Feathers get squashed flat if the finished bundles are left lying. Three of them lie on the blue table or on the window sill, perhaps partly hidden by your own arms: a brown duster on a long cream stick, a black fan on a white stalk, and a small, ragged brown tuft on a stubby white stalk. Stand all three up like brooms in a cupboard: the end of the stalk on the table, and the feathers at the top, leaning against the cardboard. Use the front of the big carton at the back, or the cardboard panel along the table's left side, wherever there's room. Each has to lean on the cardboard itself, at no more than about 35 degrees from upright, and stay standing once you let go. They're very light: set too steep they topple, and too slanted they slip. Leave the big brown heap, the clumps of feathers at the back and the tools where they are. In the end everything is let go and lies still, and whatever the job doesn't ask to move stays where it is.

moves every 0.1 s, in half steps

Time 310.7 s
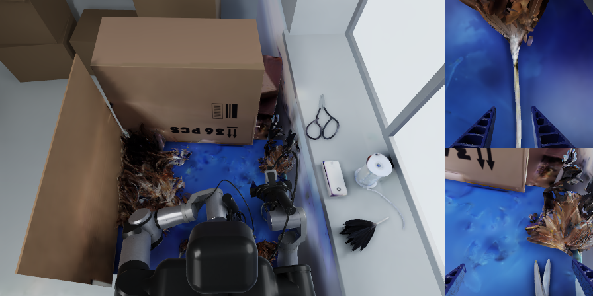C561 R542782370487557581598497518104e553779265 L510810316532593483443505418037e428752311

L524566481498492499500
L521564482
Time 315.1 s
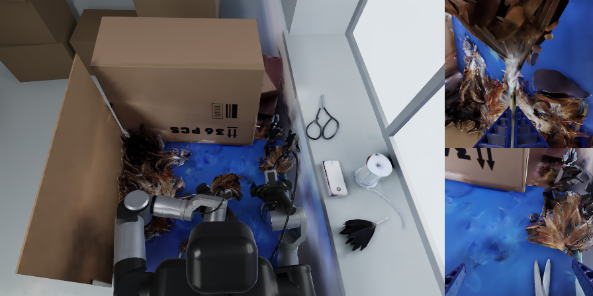C561 R542782370487557581598497518104e553779265 L469792362477574563519567428005e425731321

L450470609567454468500e479490500
L463476614568460457500e481504497
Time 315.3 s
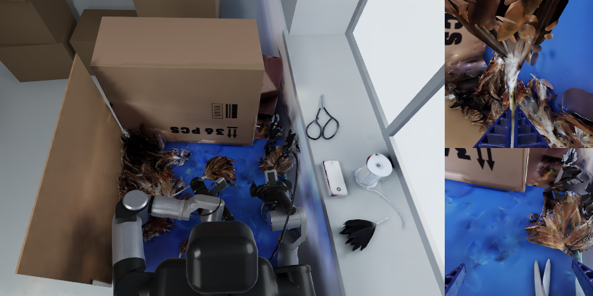C561 R542782370487557581598497518104e553779265 L466789370475564573535576445005e424731321

L478482616565468447500
L489492612562472436500
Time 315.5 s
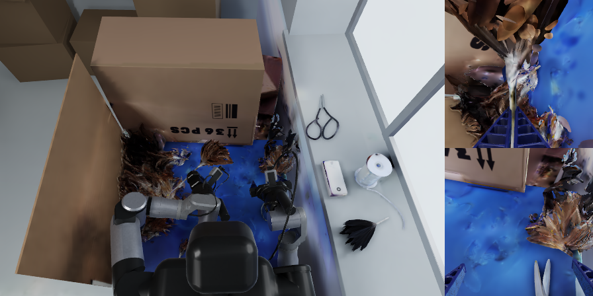C561 R542782370487557581598497518104e553779265 L464786386478545587561576476005e421734319

L496496612558480427500
L505500612555486423500
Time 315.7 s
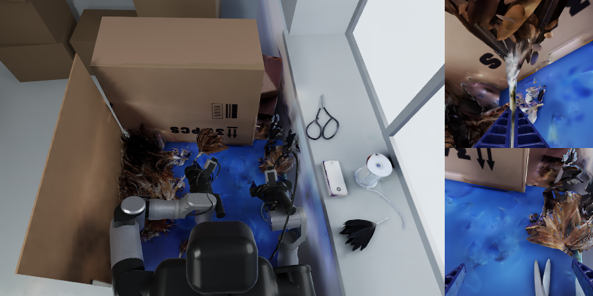C561 R542782370487557581598497518104e553779265 L465784398483531594581558495005e420739317

L506500610552492421500
L507502609549498422500
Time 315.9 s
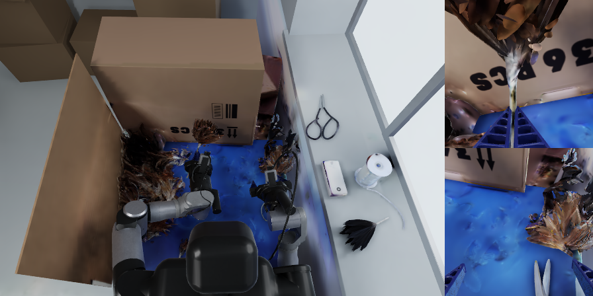C561 R542782370487557581598497518104e553779265 L467783410490516598595530505005e421745315

L501510596539500437500e546556475
L499520586529502450500e570546481
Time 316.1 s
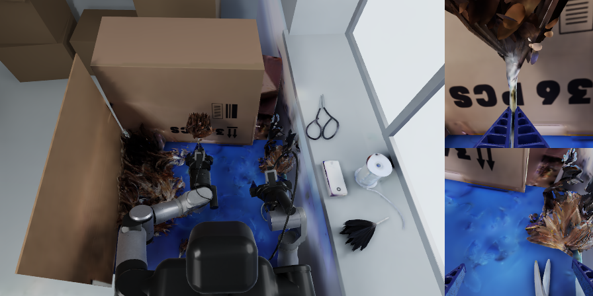C561 R542782370487557581598497518104e553779265 L469784419494504600600507506005e427750313

L494532562515500472500
L488538543507498492500
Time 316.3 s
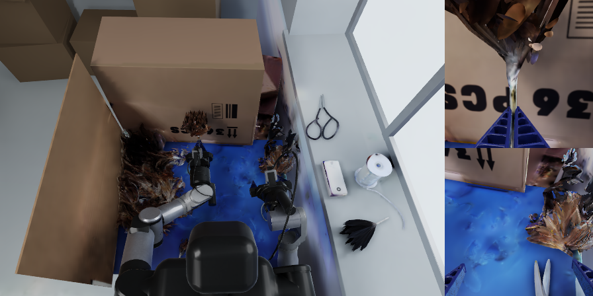C561 R542782370487557581598497518104e553779265 L469788425494500600600498506005e434752311

L493528530
L495522522
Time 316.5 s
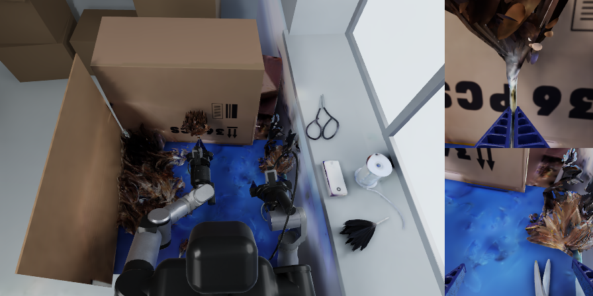C561 R542782370487557581598497518104e553779265 L469791427494499600600497506005e441753311

L493508512
L497500505
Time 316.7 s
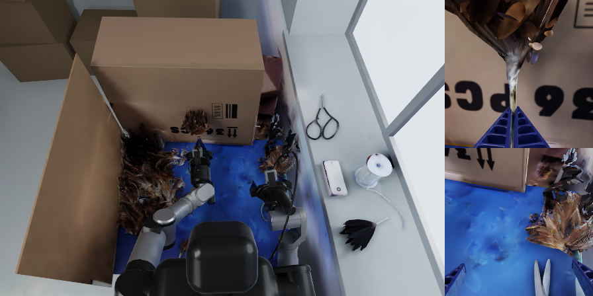C561 R542782370487557581598497518104e553779265 L468791428493499600600498507005e444753310

hold
hold
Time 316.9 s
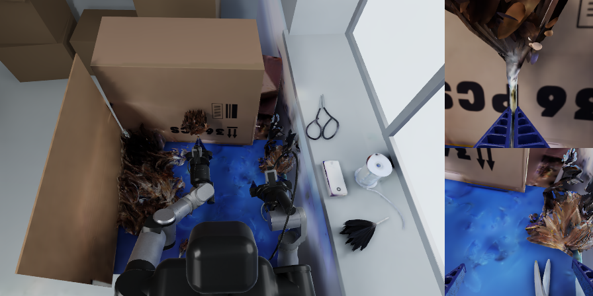C561 R542782370487557581598497518104e553779265 L468791428493499600600498507005e444753310

hold
hold
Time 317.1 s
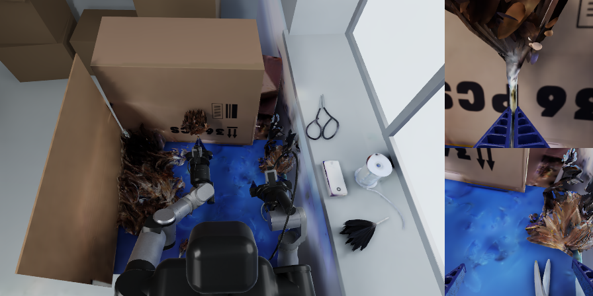C561 R542782370487557581598497518104e553779265 L468791428493499600600498507005e444753310

L503500499498500499540
L501500498500500500540
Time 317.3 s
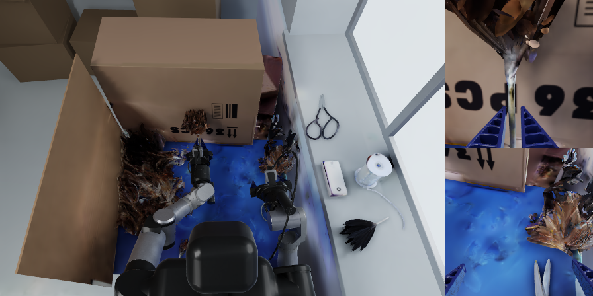C561 R542782370487557581598497518104e553779265 L468791428494500600600498506025e444753310

L497498501500500500534
L496500500500498500515
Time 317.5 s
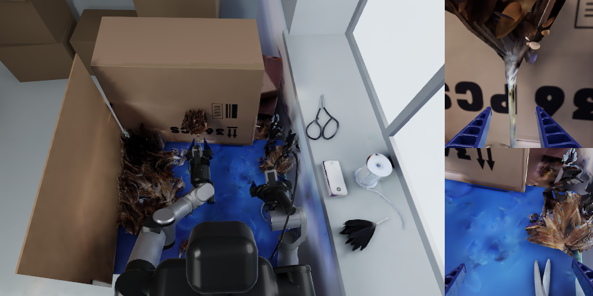C561 R542782370487557581598497518104e553779265 L468791428494499600600498506047e444753310

hold
hold
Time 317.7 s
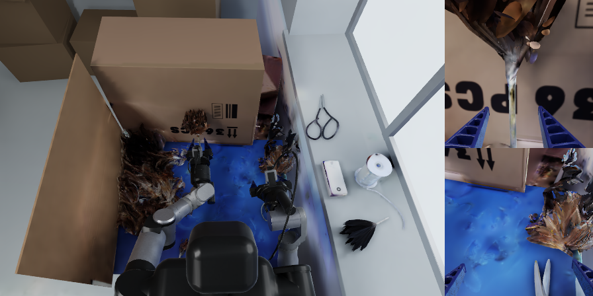C561 R542782370487557581598497518104e553779265 L468791428493499600600498507050e444753310

hold
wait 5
R494484511499498506500 L501502485
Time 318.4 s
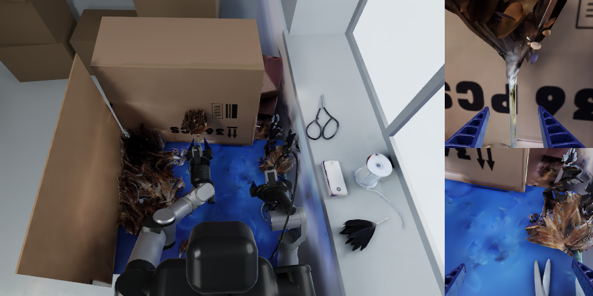C561 R541781370486557581598498518104e553779266 L468791428493499600600498507050e443753310

R487468520498496512500 L502502471
R480434541498496524500e541474584 L504504446497502501500
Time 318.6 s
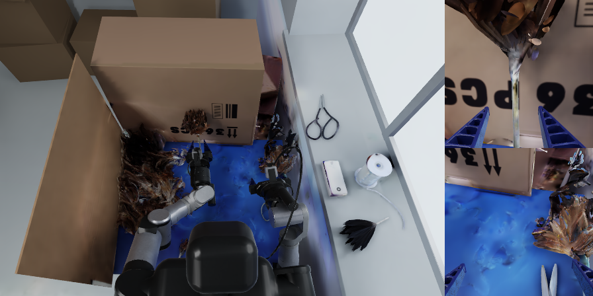C561 R539777372481557580598505520104e555778272 L468791424492499600600499508050e437754310

R472412556496494532500e551460607 L509502425
R486386556487494541500 L510520405480498507500
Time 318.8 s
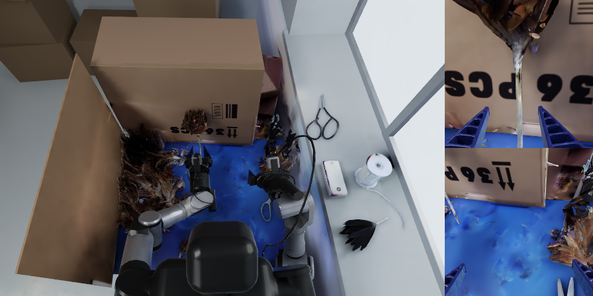C561 R536768377471557577596519522104e560773284 L467792416491502600600502509050e429755309

R496374546477494551500 L514536394464494517500
R542388502462500550500e588396602 L513536391455496521500
